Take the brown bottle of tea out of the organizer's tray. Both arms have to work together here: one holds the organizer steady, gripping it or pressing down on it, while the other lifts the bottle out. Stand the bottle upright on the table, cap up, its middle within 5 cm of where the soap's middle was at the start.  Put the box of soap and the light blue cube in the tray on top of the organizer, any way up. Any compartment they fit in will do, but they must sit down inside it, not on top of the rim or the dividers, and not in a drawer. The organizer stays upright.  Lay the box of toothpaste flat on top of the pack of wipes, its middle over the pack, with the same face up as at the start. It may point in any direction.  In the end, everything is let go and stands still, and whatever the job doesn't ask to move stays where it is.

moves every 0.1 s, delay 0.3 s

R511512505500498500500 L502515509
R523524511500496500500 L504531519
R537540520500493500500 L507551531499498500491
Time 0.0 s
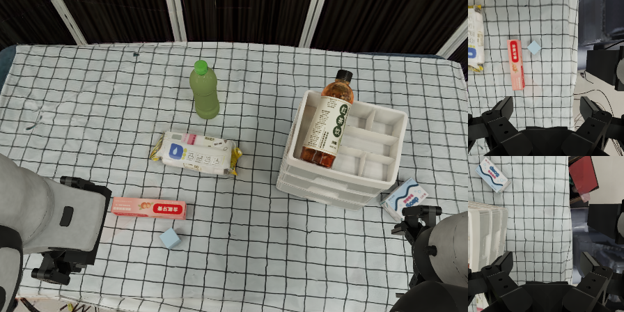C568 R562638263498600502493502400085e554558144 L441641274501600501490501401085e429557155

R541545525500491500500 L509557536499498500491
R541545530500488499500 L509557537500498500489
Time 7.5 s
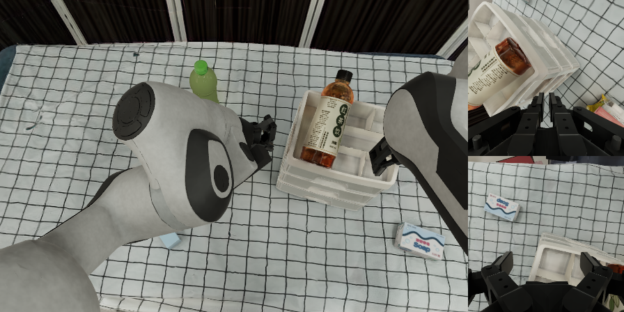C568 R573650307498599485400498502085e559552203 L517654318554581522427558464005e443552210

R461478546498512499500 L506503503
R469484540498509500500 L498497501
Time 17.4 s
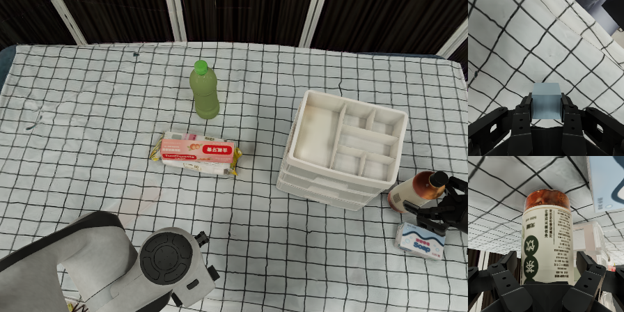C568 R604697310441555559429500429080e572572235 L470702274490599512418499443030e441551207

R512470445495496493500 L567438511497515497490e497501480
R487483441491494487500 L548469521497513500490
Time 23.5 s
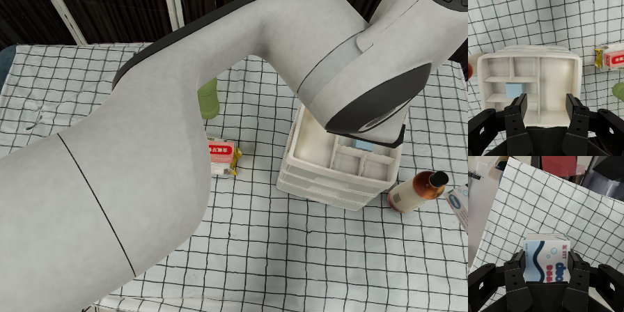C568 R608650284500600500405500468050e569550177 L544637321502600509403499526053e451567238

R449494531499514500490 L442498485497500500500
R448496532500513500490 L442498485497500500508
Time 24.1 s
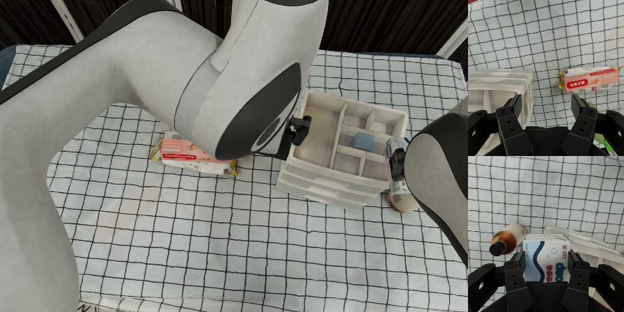C568 R575645303500600500400500502050e563549188 L507635313500600502403500526065e442552212

R449499532500511500490 L494502497
R458499526500509500490 L502501499
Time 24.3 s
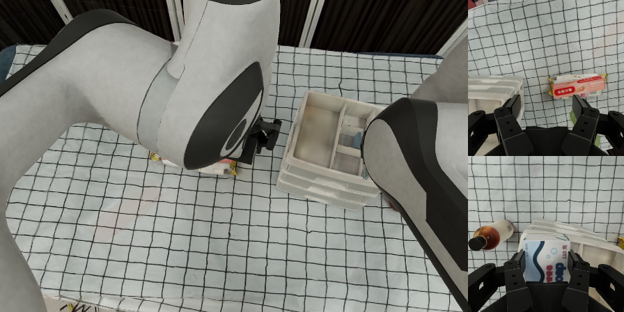C568 R564645309501600500401501510050e560550193 L498634311500600501403500526067e443551205

R467499521500507500490 L500501500
R486498510500504501490
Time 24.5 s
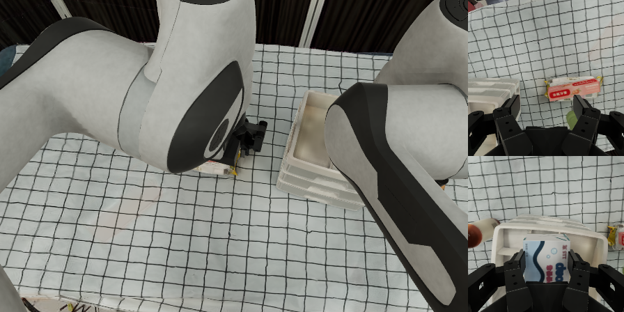C568 R552646315501600500402501518050e556551199 L494634310500600500403500526068e443550202

R497497503
R504498499
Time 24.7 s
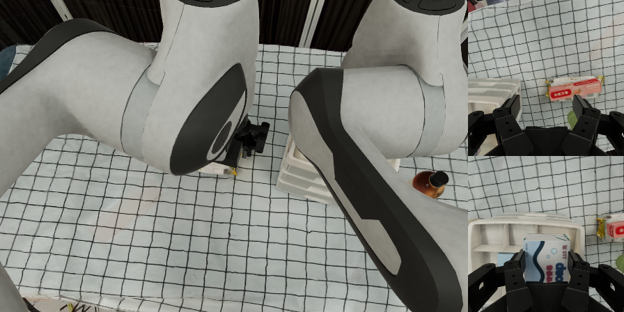C568 R544646320501600500403501524050e553552204 L495634310500600500404500526068e443550202

R502498499
hold
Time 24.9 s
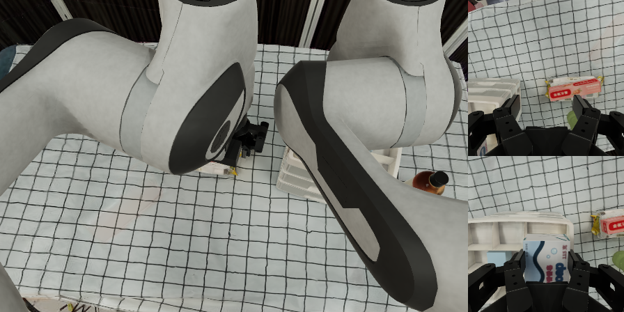C568 R540646322501600500403501526050e552553206 L495634310501600500403500526068e443550202

hold
hold
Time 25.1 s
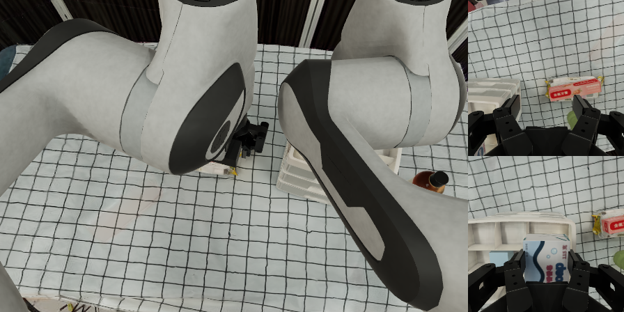C568 R542646322500600500404500526050e553553206 L495634310501600500403501526068e443550202

hold
hold
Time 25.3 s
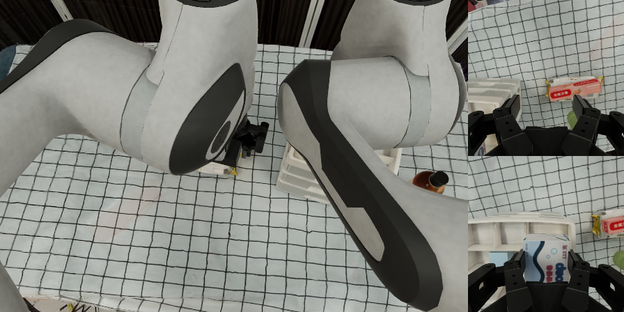C568 R541646322500600500404500526050e553553206 L495634310501600500403501526068e443550202

hold
hold
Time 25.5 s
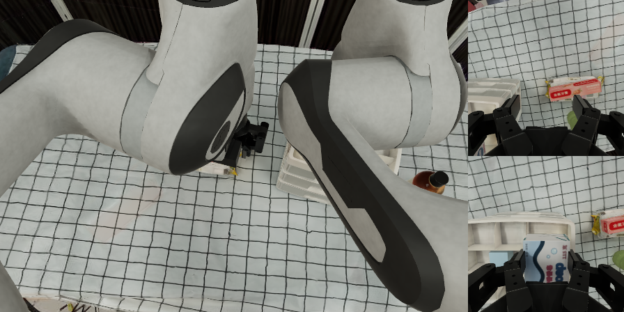C568 R541645322500600500404500526050e553553206 L495634310501600500403501526068e443550202

R500510500
R500521500
R500531501
R500531501
R500523501
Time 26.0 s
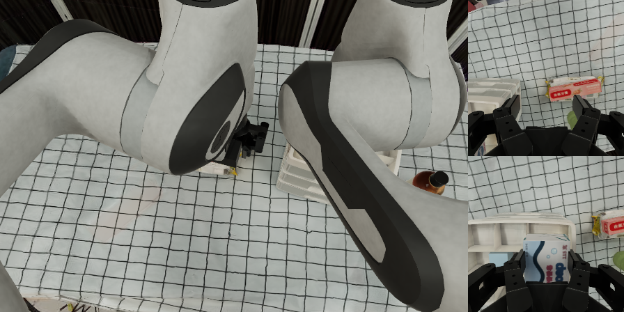C568 R541647322500600500404500526050e553553206 L495634310501600500403501526068e443550202

R500517501
R500509501500500500517
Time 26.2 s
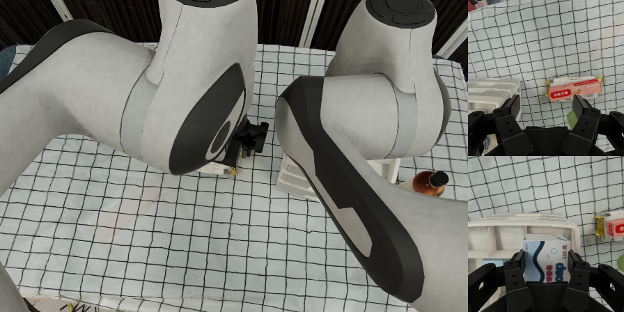C568 R541654322500600500404500526050e552554208 L495634310501600500403501526068e443550202

R500504501500500500517
R500499501500500500517
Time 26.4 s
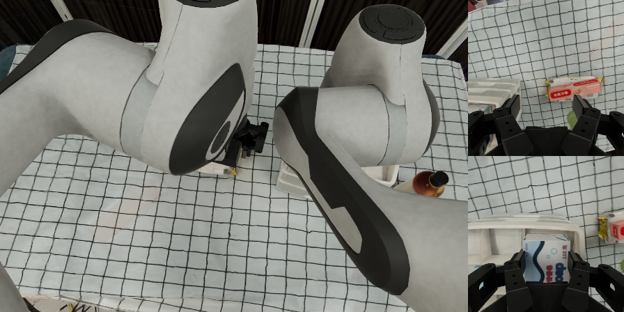C568 R541659321500600500404500526050e551554209 L495634310501600500403501526068e443550202

R500497501500500500511
R500484500
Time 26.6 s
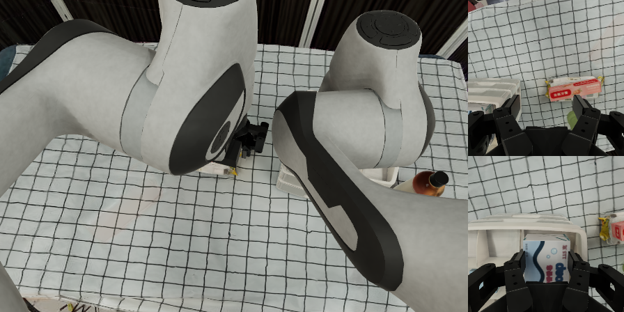C568 R541660321500600500404500526053e551555210 L495634310501600500403501526068e443550202

R500471500
R509455494
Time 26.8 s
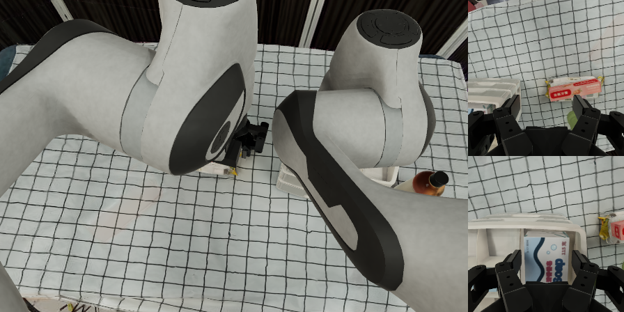C568 R541660322500600500404500526066e551555210 L495634310501600500403501526068e443550202

R517451488
R530460478500500499513
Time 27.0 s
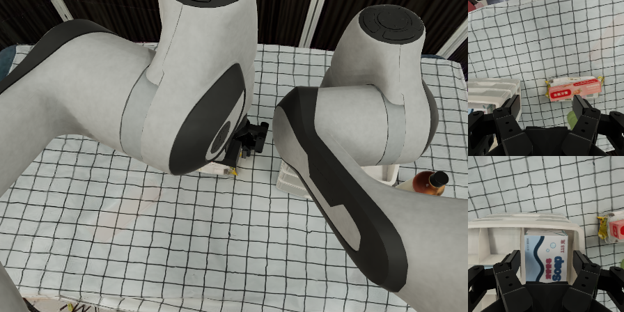C568 R541656322500600500404500526067e552554209 L495634310501600500403501526068e443550202

R537470473500500499513
R535484474500500499515
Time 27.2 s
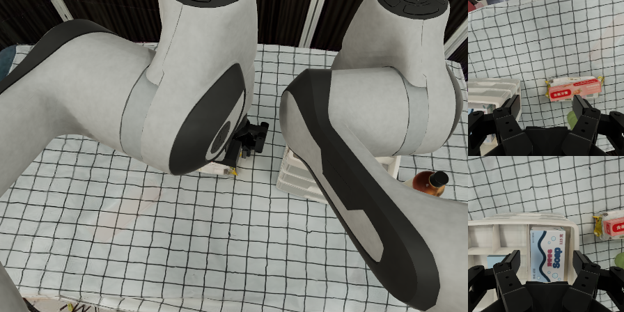C568 R543646321500600500404500526067e553553204 L495634310501600500403501526068e443550202

R528489480500500500507
R512496491499500499505
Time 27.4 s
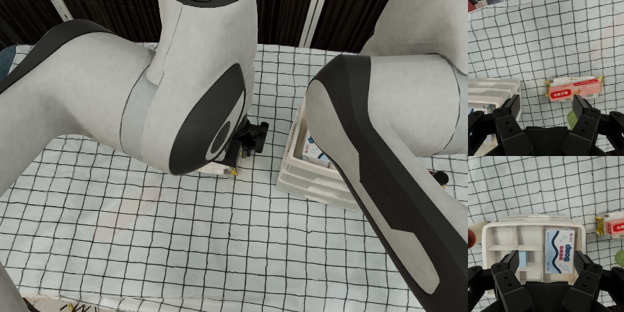C568 R550638316500600500404500526074e556551198 L495634310501600500403501526068e443550202

R503501497
R498502501
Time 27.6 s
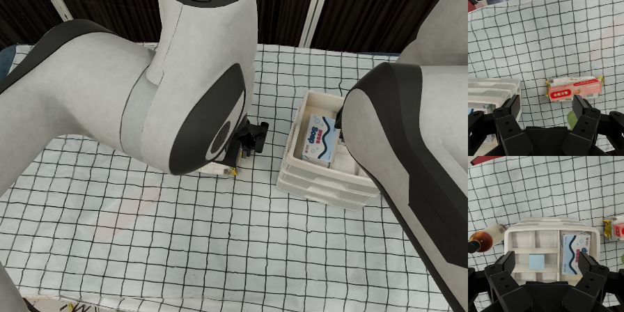C568 R556635312500600501404500527080e559550193 L495634310501600500403501526068e443550202

R499501502
R501500501
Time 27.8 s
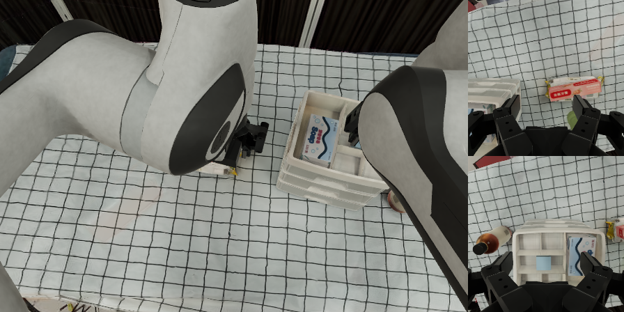C568 R559633309500600500404500527085e560550190 L495634310501600500403501526068e443550202

hold
hold
